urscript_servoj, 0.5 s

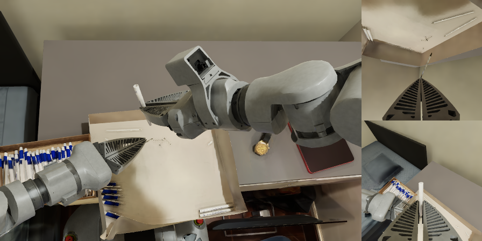R joints 38 -44 -119 -96 122 -47 -2, 610 -30 322, 36 48 -80, 66 -73 -14, 8. L joints 18 63 95 -104 107 0 17, 582 -16 183, 42 -83 -36, 86 49 -13, 0. Camera 372 27 881, 34 -19 -92, -14 -98 15
servoj([0.6627, -0.7671, -2.0764, -1.6692, 2.1219, -0.8151, -0.0306]) # right
rq_move(238) # right
servoj([0.3162, 1.1055, 1.6608, -1.8140, 1.8607, 0.0069, 0.3004]) # left
rq_move(255) # left

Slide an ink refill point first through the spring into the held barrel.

rq_move(245) # right
servoj([0.4292, 1.1997, 1.5916, -1.9286, 1.6789, 0.1912, 0.1788]) # left
